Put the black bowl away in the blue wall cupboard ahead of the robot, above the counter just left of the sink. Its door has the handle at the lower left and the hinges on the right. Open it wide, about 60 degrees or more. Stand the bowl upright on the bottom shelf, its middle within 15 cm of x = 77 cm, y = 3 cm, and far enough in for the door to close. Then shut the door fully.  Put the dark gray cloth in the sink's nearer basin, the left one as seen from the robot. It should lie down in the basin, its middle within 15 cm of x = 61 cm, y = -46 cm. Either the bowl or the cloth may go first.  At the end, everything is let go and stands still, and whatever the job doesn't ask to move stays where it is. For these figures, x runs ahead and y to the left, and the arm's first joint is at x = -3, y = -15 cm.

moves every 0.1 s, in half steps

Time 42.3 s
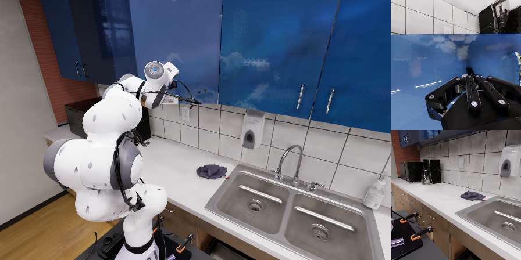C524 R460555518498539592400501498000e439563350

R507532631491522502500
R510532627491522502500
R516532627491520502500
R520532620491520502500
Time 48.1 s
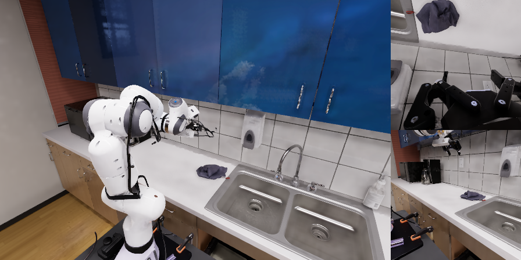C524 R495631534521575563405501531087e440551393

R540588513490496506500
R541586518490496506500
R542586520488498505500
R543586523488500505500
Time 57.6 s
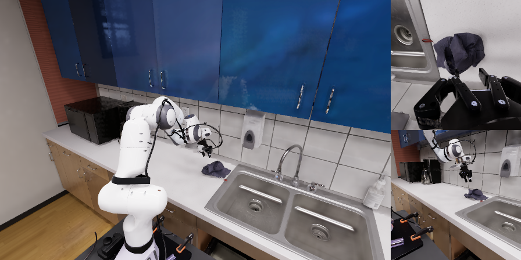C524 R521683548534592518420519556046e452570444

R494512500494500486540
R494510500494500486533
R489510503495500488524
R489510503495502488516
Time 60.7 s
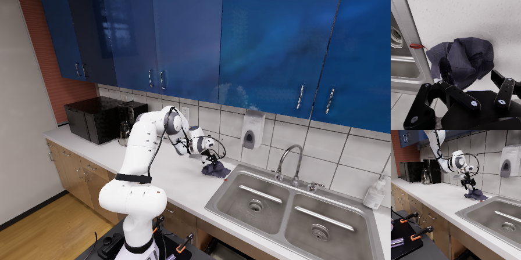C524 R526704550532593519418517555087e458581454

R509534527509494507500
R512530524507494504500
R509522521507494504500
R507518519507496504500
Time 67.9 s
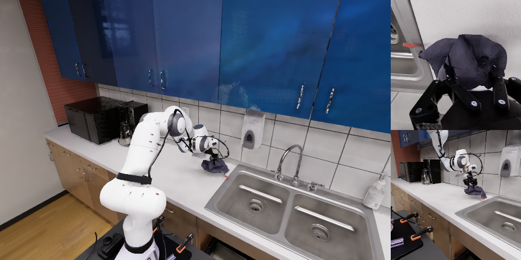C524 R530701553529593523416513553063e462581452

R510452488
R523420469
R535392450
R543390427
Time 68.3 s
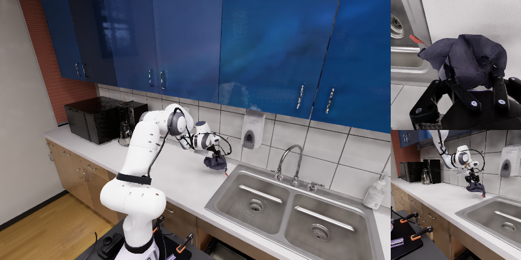C524 R536691552530592525417513554063e463578449

R546398411
R542420404495500505490
R538440403495500505490
R535458406496500505490
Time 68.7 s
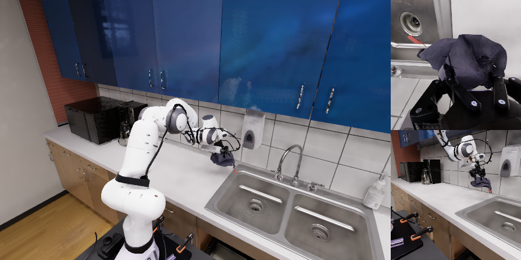C524 R546679542531592525417513555063e465571441

R534468410496500505490
R534474410496500505490
R535476412496500505490
R537480413496498505490
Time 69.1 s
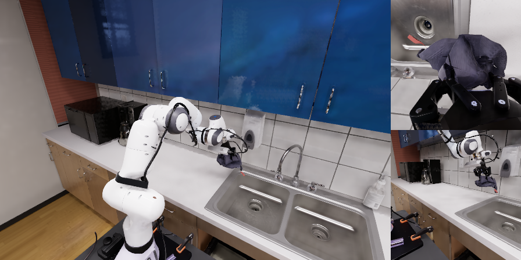C524 R556676531531592524418513556063e467568435

R537482415498498506490
R537488415498498506490
R537492415498500506490
R538498417
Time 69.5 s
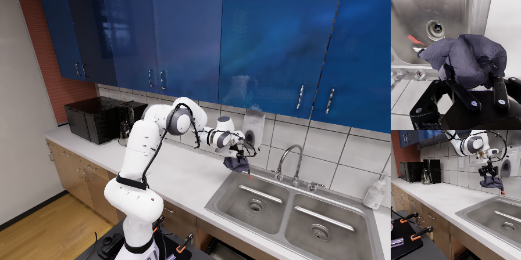C524 R566675520530592524418512556063e470567431

R537504419
R536516423
R535526427
R536538433501498504490
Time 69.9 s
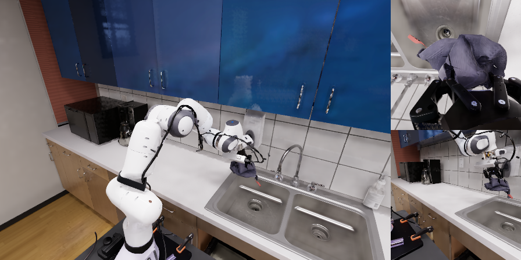C524 R575677509529593523418511556063e474567429

R537550442
R535564450
R533574455
R529582463
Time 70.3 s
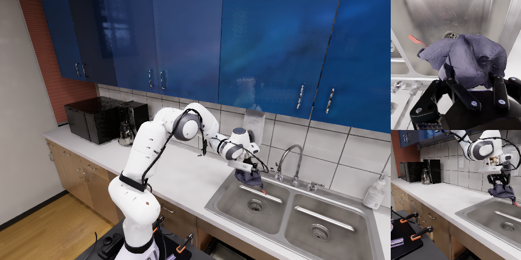C524 R581686500527593523418510556062e480570428

R526586468500500500490
R524588474
R522588479
R521588485
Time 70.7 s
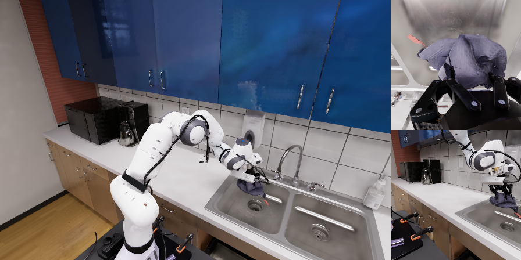C524 R584700495527594523418510557062e486576430

R522590489e553550505
R519592493e553554505
R519592493
R516594494
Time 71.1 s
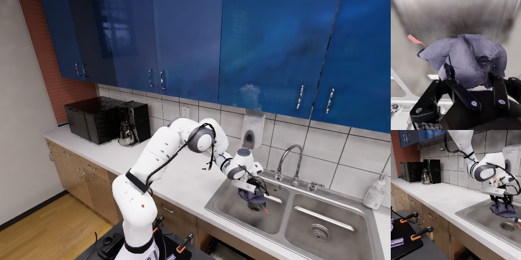C524 R587714492527594523419509558062e493583431

R515592498
R512566503
R509560505
R509552505
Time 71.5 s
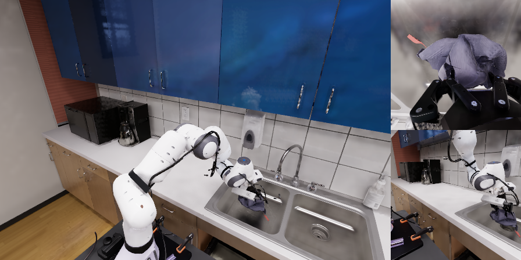C524 R588725492527594523419509558062e499591432

R507548504
R505538504
R505536504
R503532505
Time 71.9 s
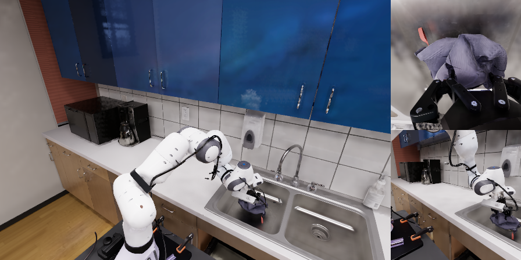C524 R588731491527594523419509558062e501595433

R502528507
R500526506
R500524506
R501524504
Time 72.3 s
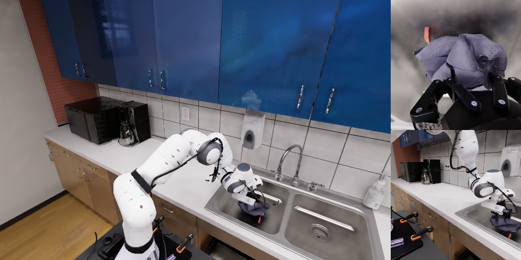C524 R588735491527594523419509558062e502598434

R501522504
R501520504
R498514506
R496510507
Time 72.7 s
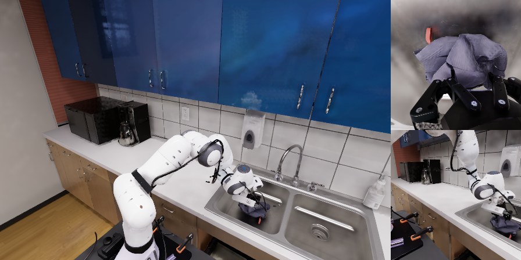C524 R589737491527593523419509559061e503600434

R495508509500494500522
R493506509500494500522
R494506507500494500522
R495504505498496499516
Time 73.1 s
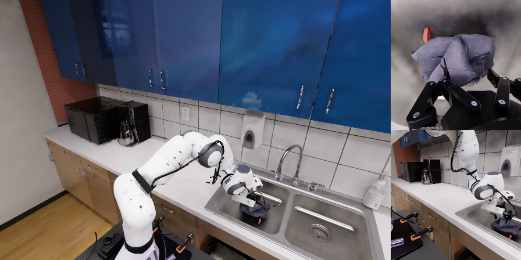C524 R588738492527593524418509557080e503600434

R499502502499498498507
hold
hold
hold
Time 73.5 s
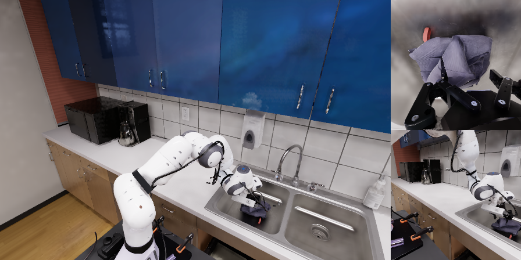C524 R588738492527593524418510556083e504601434

hold
hold
hold
hold
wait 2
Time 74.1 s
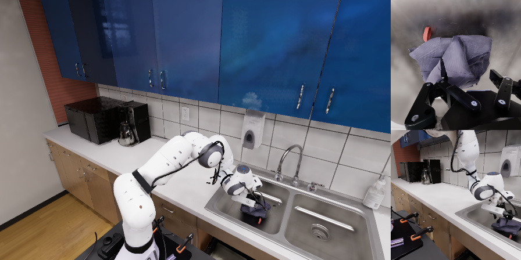C524 R589738492527593524418510556083e504601434

hold
hold
hold
hold
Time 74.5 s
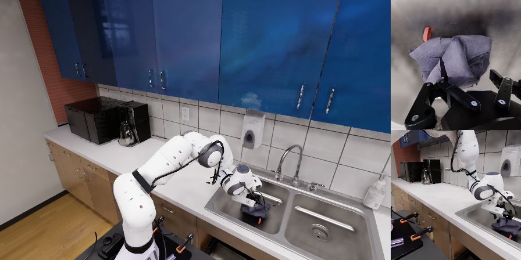C524 R589738492528593523418510557083e503601434

hold
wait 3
R495474495
R492448492
R485414485
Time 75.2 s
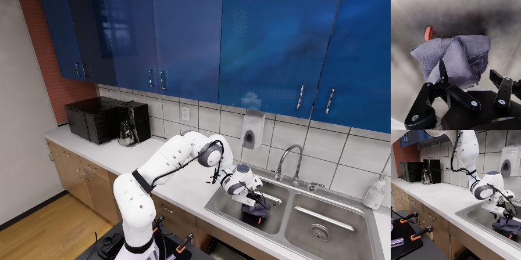C524 R589736492528593524418510557083e502599434

R477386479
R464366473
R453358466498500506500
R442358461498500508500
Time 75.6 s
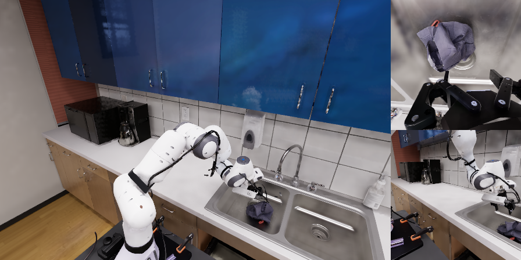C524 R589718491531592525419512557083e497587430

R437362457498500508500
R435374459496498507500
R435386459496498507500
R445422468496498507500
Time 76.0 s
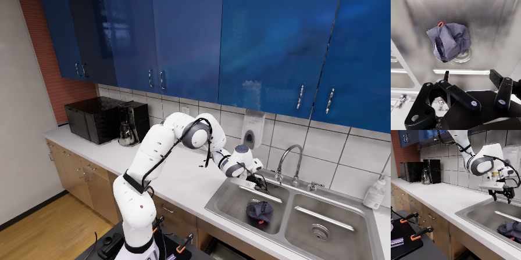C524 R584700487530592525419511557083e488574424

R457456475496500507500
R468482483496500505500
R477496487496498505500
R482500491
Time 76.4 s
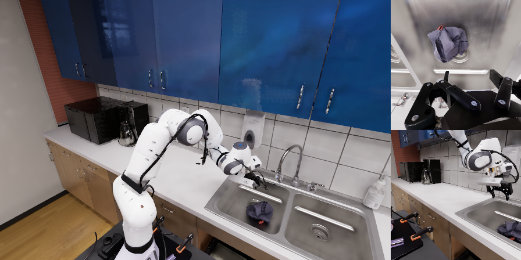C524 R581697485529593524419511557083e484570422

R486496492
R489494495
R493492496
R495492496
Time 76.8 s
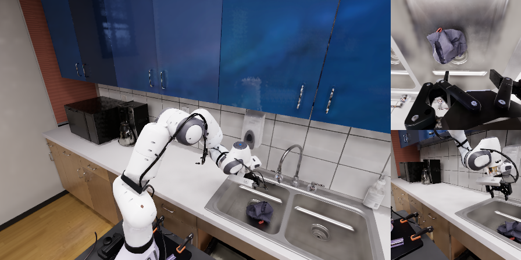C524 R579697485528593523418510557083e483569422

R497496497
hold
hold
hold
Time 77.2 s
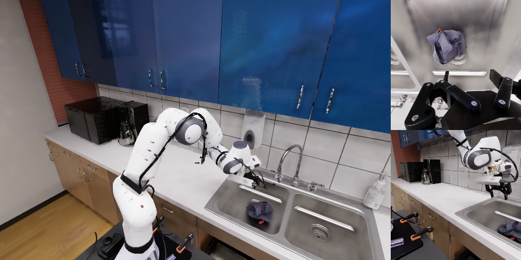C524 R579696484527593523418510557083e483569422

R504502501
R504502501
R504502501
R504502501
R504502501
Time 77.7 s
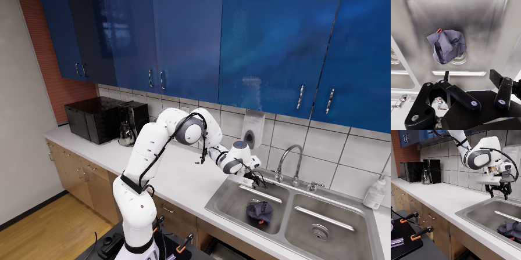C524 R579696484527593523418510556083e483569422

R504502501
R504502501
R504502501
R503502503
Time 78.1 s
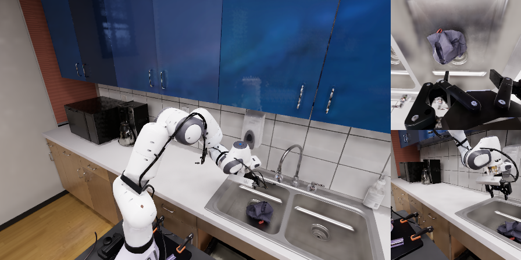C524 R579696484527593523418510556083e483569422

R503502503
R503502503
R503502503
R503502503
